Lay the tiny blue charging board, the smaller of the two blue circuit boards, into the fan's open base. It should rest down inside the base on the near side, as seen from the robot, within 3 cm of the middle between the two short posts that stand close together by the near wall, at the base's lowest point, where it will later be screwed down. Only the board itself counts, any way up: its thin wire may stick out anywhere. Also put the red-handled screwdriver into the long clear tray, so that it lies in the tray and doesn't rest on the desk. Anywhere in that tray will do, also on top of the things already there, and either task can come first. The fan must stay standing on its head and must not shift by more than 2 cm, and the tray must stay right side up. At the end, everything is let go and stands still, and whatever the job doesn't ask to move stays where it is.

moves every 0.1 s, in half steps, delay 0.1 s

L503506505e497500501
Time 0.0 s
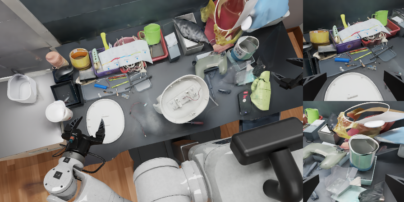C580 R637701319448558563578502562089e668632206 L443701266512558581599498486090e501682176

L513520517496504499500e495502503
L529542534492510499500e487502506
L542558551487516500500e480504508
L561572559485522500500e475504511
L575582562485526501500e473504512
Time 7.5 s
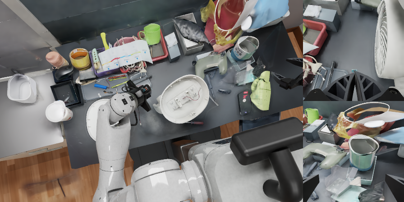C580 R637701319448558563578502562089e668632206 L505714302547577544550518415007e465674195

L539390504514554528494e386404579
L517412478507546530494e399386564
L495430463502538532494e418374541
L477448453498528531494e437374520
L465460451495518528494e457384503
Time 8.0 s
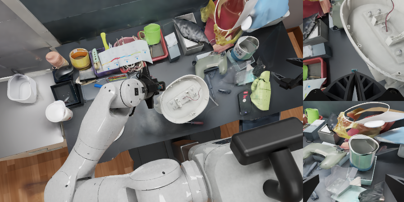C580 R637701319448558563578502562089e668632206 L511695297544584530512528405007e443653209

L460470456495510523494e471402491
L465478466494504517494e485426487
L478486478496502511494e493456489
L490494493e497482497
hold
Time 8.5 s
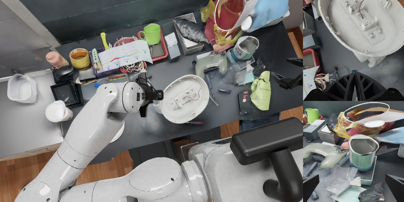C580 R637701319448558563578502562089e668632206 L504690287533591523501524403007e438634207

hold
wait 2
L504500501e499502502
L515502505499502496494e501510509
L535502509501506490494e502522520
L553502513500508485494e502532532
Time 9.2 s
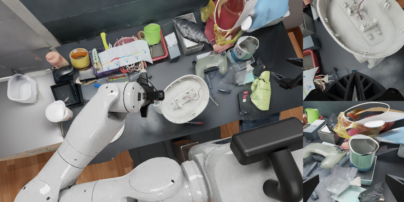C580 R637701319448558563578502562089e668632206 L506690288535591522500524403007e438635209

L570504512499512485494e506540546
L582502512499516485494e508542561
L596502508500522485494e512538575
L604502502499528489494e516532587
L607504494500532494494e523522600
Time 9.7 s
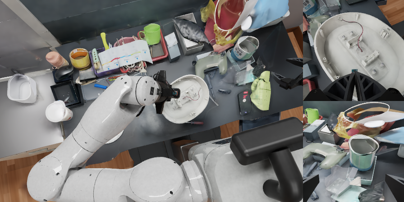C580 R637701319448558563578502562089e668632206 L526692289549586514489522403007e440643223

L605508486501536498494e528508608
L596514476501538504494e533494612
L581522471500540513494e539480613
L563530468502540520494e544466611
L540538467503538524494e549454602
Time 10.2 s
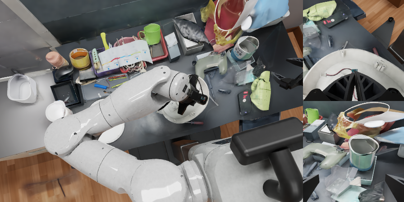C580 R637701319448558563578502562089e668632206 L549697282547588497459519411007e447643248

L518544470505534529494e550444592
L499546479507530532494e550440579
L483544486507528532494e550438567
L472540495507522530494e546442553
L468532500506518527494e540450540
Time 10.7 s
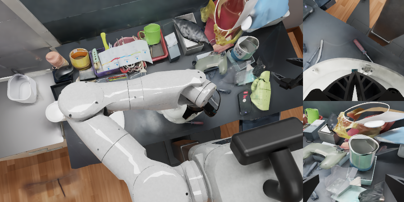C580 R637701319448558563578502562089e668632206 L549709275519598490432506427007e459630268

L472524503506512521494e531462529
L482514505505508512494e518476516
L492506506503504505494e508490507
L499500504
hold
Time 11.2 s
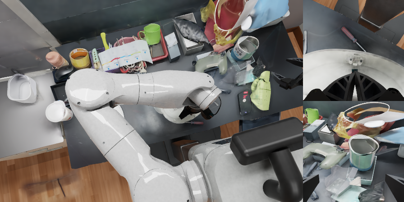C580 R637701319448558563578502562089e668632206 L545712275509599491427501431007e464624273

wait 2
L502504501
L501506503
L499508502
L502510501
L502510501
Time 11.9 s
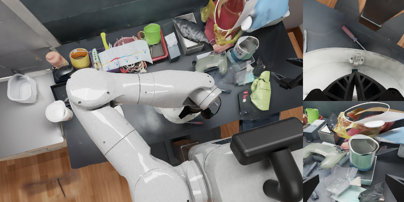C580 R637701319448558563578502562089e668632206 L545713275509599492427501431007e464624273

L502510501
L503508499
L503508499
L502510501
L500508500
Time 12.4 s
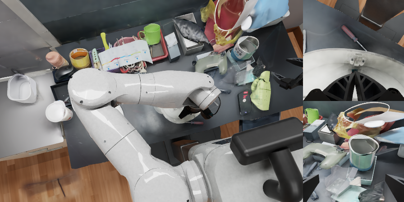C580 R637701319448558563578502562089e668632206 L545715276509599492427501431007e465625274

L501508498
L501508498
L501510498
L502510501
L502508501
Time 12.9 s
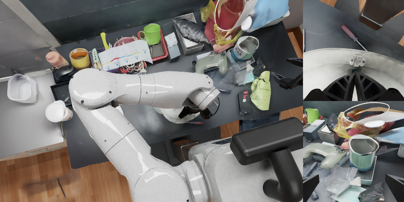C580 R637701319448558563578502562089e668632206 L545717276509599492427501431007e465626274

L503508499
L501506498
L501504498
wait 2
L500502500500500500514
L500502500500500500514
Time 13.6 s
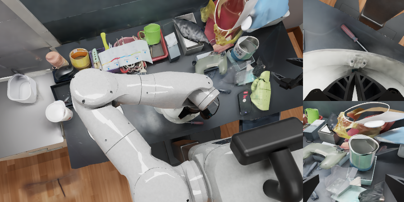C580 R637701319448558563578502562089e668632206 L545718276509599492427501431009e465626274

L500502500500500500511
hold
hold
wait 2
L504460499
L508420501
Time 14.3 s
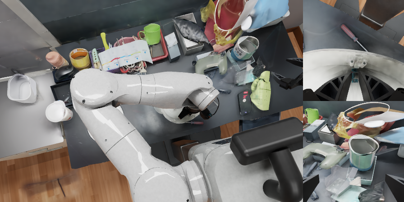C580 R637701319448558563578502562089e668632206 L545717275509599491427500431020e466626274

L535408509504492501508
L556420510505484504508
L575428503503486505513
L578430504503486505510
L549456503504494501506e552462521
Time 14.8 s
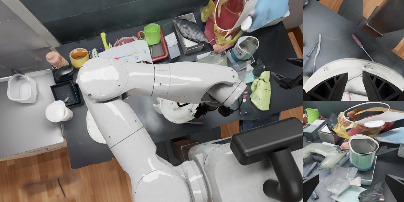C580 R637701319448558563578502562089e668632206 L557698276506600492436498424032e474619279

L516484501e517474506
L497498503
hold
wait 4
L503502499e504500501
L508508494498498499500e508502502
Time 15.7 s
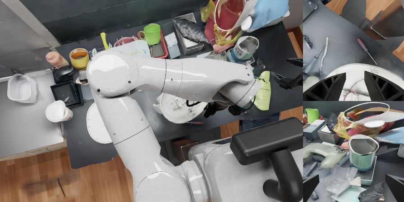C580 R637701319448558563578502562089e668632206 L561694276506600494436499423036e480615282

L516516488494496498500e513504506
L524524485490496497500e517508507
L530532478489494494500e522512509
L535540476487492494500e526514510
L536546472487490496500e532518512
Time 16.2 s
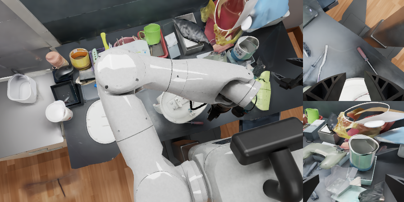C580 R637701319448558563578502562089e668632206 L568701272511599487440496420036e484616284

L538552472488486498500e537520514
L538556472488484498500e540520513
L536562474490482499500e542522512
L531566476491480501500e545522510
L523568480492478506500e548524509
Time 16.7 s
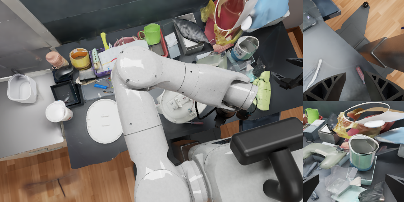C580 R637701319448558563578502562089e668632206 L576713267515597481452491413036e493620286

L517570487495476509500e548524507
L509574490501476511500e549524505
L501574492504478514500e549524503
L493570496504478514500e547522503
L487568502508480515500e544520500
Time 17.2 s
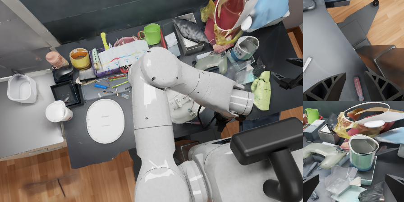C580 R637701319448558563578502562089e668632206 L579733265510598485475488404036e506626288

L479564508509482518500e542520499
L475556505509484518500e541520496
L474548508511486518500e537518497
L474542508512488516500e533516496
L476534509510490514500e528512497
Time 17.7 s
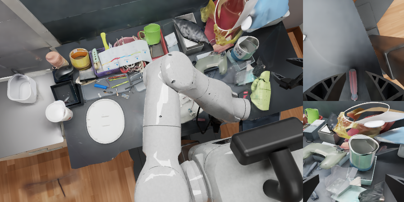C580 R637701319448558563578502562089e668632206 L573745268498600495490495401036e514629288

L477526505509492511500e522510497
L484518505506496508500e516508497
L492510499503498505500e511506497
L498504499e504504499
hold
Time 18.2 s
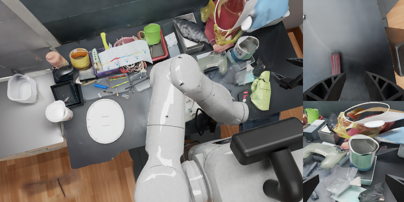C580 R637701319448558563578502562089e668632206 L568750270490599501495501400036e519631287

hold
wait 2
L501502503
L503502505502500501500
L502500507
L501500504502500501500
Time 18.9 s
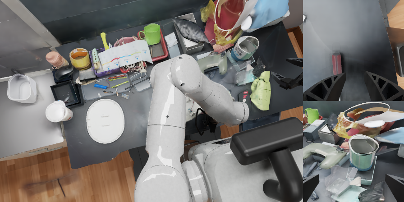C580 R637701319448558563578502562089e668632206 L569750271490599502495501400036e519631287

L502502507504500501500e515488499
L502502507e517488499
L500500513504502501500
L499500510504500501500
L501500509
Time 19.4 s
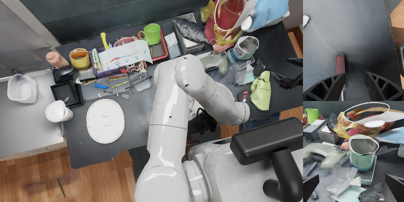C580 R637701319448558563578502562089e668632206 L569751272489599504495503400036e521630287

L501500509504500501500
L501500509
L499500508504500501500
L499502508
L500502506504500501500
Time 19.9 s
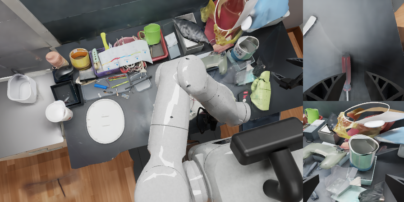C580 R637701319448558563578502562089e668632206 L569751274488599507495507400036e522630286

L502502507
L503502505503500499500
L502504507504500499500
L500504506
L501504503
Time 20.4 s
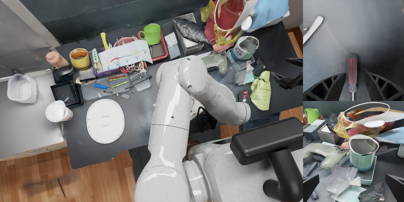C580 R637701319448558563578502562089e668632206 L570751276488599510495510401036e523631286

L501506503
L501506503
L500506500
L500506500
L502508501
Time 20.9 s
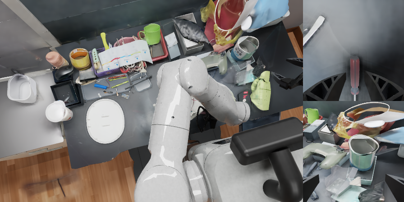C580 R637701319448558563578502562089e668632206 L570752277488599511495510401036e524631286

L502508501
L501506498
L501506498
L502506501
L502508501
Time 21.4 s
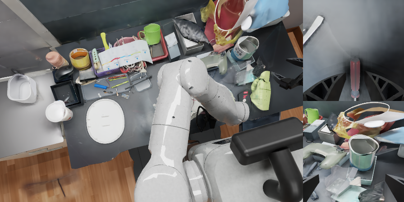C580 R637701319448558563578502562089e668632206 L570754278488599511495510401036e524633286

L501506498e496512499
L501504498e494514500
L501506498
L502506501
L500506500
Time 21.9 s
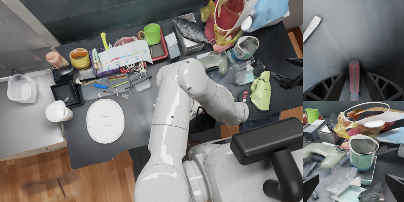C580 R637701319448558563578502562089e668632206 L570755278488599511495510401036e523634286

L500508500
L500500500
hold
L500498500
L500496500
hold
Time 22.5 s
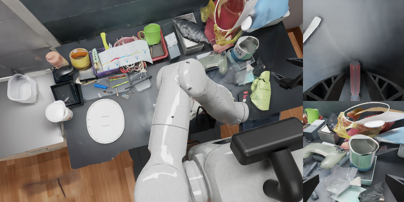C580 R637701319448558563578502562089e668632206 L570755277488599510495510401036e523635286

L499496502500500500464
L499496502500500500464
L499498502500500500478
L500498500500500500488
L500498500500500500488
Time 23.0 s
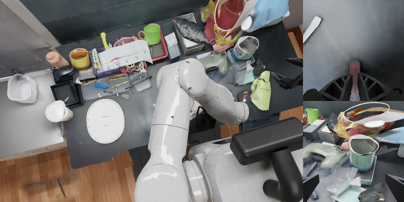C580 R637701319448558563578502562089e668632206 L570755278488599511495510401013e524634286

L500498500500500500488
hold
hold
L519478487
L538456474
L534468479
L515490492
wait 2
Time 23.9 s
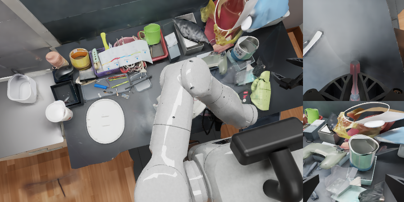C580 R637701319448558563578502562089e668632206 L575749274488599511495510401013e524632286

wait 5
L508496502499494496490e493500502
L530486512499478485490e475504507
L555466530497456470490e449508509
L570446556494434458490e425510512
L566422595494416452490e405514507
L543402636494400452490e388516502
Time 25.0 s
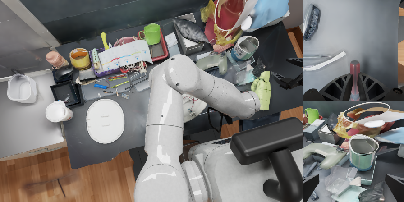C580 R637701319448558563578502562089e668632206 L587741283508599508533505406013e514633287

L497388665494386454490e377518492
L444382680490378459490e370516479
L392386673486378466490e371516469
L355394651482382471490e379514459
L335408615476392476490e388510451
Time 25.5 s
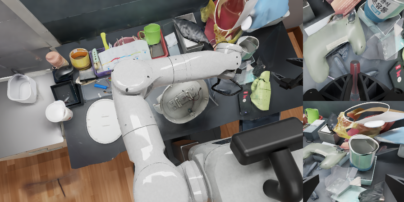C580 R637701319448558563578502562089e668632206 L577712324528593522595476481013e486637283

L334422577473406479490e403506448
L352436547476424482490e419504451
L387454525482444486490e440504458
L432472510489468490490e464502474
L472490503497488497490e485502489
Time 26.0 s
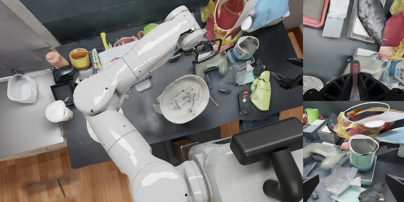C580 R637701319448558563578502562089e668632206 L543695338527594522580466550013e466638273

L491500501
hold
hold
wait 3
L480510504495492496490e494508492
L422536513483474493490e478530472
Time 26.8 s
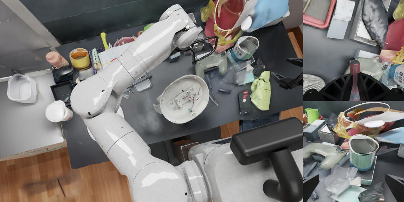C580 R637701319448558563578502562089e668632206 L540695339527594522576465554013e462640268

L341578512470448488490e460554443
L269620487456428486490e444568413
L222650438448418485490e441566391
L324600446467450491490e464538430
L326596415468452496490e469528427
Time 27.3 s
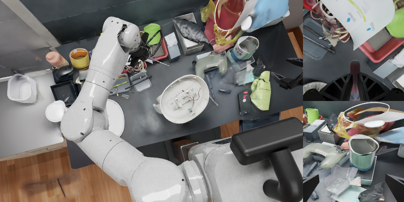C580 R637701319448558563578502562089e668632206 L494717335529595508538481591013e454650254

L301598379464442495490e467526414
L343578399471456499490e473516433
L392552411478468497490e483508448
L423532433484476497490e489506463
L441526449489482501490e490502472
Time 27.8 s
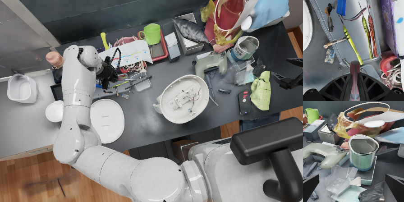C580 R637701319448558563578502562089e668632206 L459734313531595497503503600013e448655240

L491506489
hold
hold
hold
L487508502502500501490e500500500
L450524505508498502490e500502500
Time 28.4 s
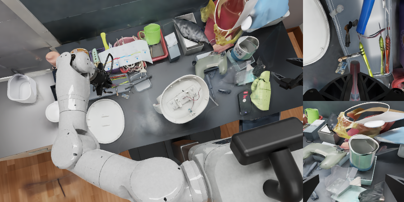C580 R637701319448558563578502562089e668632206 L454737309531595496498505600013e447655237

L407544502513494506490e501502498
L385552492517490507490e501502496
L383552477515490505490e501504496
L399542468511492504490e501502498
L435526475505494504490e500502500
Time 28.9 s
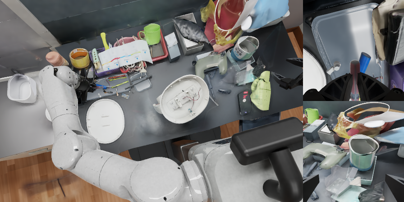C580 R637701319448558563578502562089e668632206 L430747308527596510494491599013e447655236

L475512488e500502500
L497504497
L503502503
hold
hold
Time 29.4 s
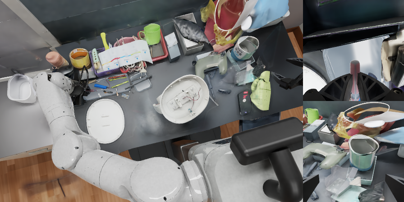C580 R637701319448558563578502562089e668632206 L424749305525596512492490599013e447656236

hold
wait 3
L500502500
L500504500
L502508501
L502508501501498498490
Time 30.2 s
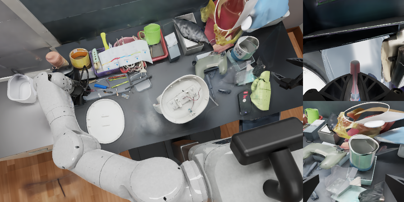C580 R637701319448558563578502562089e668632206 L425750306525596512492490599013e448656237

L502508501e511520499
L500508500e513522500
L507512498
L504510495
L501508496
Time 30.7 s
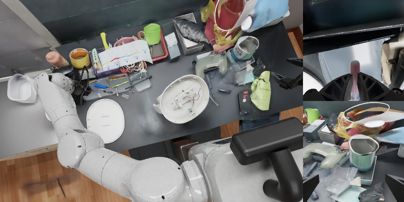C580 R637701319448558563578502562089e668632206 L425751306526596512491489599013e449659238

L503508499
L503508499
L501508498
L501508498
L501508498e508512501
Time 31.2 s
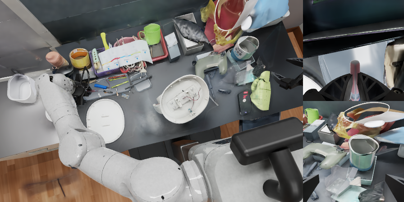C580 R637701319448558563578502562089e668632206 L425753306526596512491490599013e450659238

L500506500e508512501
L504506499
L503504497
L501504496
L501504496
